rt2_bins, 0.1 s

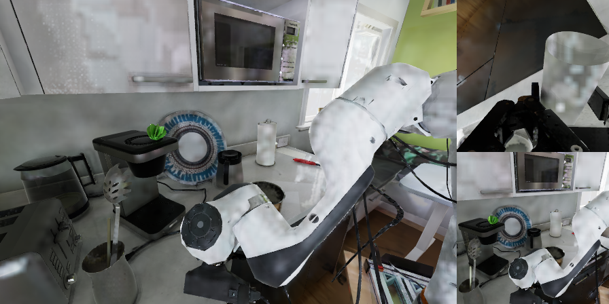R 548 90 19, 13 -52 -84, 97 25 0, 56. Camera 370 443 515, 40 -84 -36, -90 -43 0

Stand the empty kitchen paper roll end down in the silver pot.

0 128 128 128 128 128 128 212
